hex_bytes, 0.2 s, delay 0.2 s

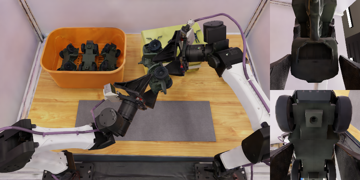R 77 615 469, -92 32 21, 33 94 6, 72. L 45 628 402, 43 -22 88, -34 -94 -6, 85. Camera 969, -1 86 51, 100 1 0

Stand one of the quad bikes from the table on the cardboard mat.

800800800800800800A147F980D7FE800800800051
